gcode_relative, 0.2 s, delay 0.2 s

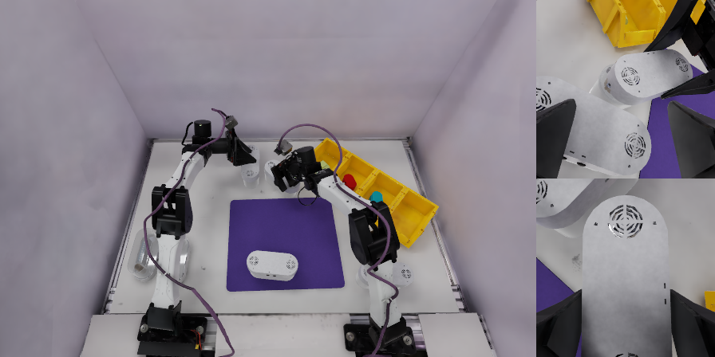R 518 -16 86, 55 58 -60, 72 -70 -1, 70. L 575 107 142, 21 -96 -18, -84 -28 47, 86. Camera -83 6 989, 55 3 -84, 4 -100 -1

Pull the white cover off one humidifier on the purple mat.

T1 G91 G1 X0.1 Y0.2 Z-0.6 A0.0 B0.1 C0.3 S29.8
T2 G91 G1 X0.0 Y0.0 Z0.0 A0.0 B0.0 C0.0 S87.0
